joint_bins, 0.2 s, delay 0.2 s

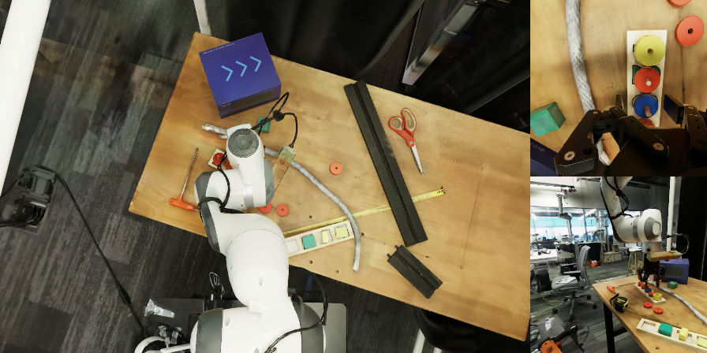R joints -10 23 14 -121 -10 143 -52, 576 41 46, 0 -3 -100, -89 45 -1, 56. Camera 332 -14 1374, 17 1 -99, 6 -100 0

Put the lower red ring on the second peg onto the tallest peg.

127 128 127 125 128 131 126 171
